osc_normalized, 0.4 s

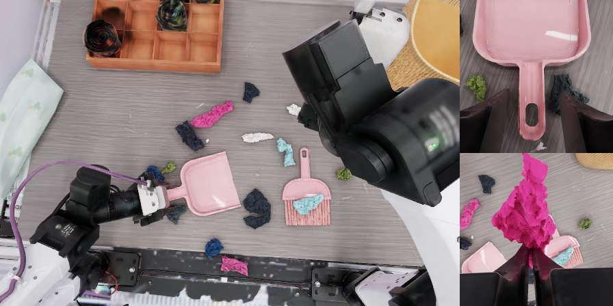R 332 -131 312, 62 -16 -77, -26 -96 -1, 4. L 175 145 48, 27 -80 -54, -95 -33 1, 52. Camera 161 -1 751, 18 1 -98, 7 -100 0

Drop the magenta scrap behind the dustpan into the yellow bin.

[-0.011, -0.237, 0.159, -0.033, -0.124, 0.023, 1.00, 0.001, -0.001, -0.003, 0.002, -0.003, 0.000, -0.16]
